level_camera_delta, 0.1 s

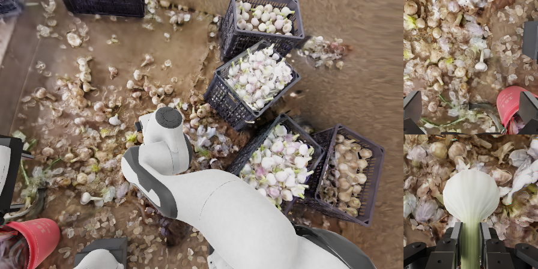R -96 792 123, -24 96 -13, 87 27 42, 15. L -294 437 6, -2 100 -3, 3 -3 -100, 85. Camera 1067, 13 96 25, 99 -14 0

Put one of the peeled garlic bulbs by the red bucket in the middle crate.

R536482520503497502486 L500500500
